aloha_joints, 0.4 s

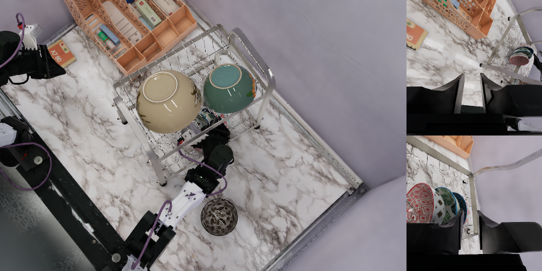R joints 10 112 73 21 -47 -64, 514 -112 174, 51 83 -23, 65 -20 74, 25. L joints 20 52 59 -50 19 -29, 250 324 241, 75 -5 -65, 42 -74 54, 35. Camera 222 -401 1592, 16 19 -97, 75 -66 0
[0.354, 0.909, 1.023, -0.866, 0.327, -0.508, 0.41, 0.169, 1.952, 1.266, 0.360, -0.819, -1.110, 0.29]

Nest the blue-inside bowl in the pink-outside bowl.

[0.354, 0.909, 1.023, -0.866, 0.327, -0.508, 0.42, 0.186, 1.954, 1.296, 0.323, -0.759, -1.122, 0.30]
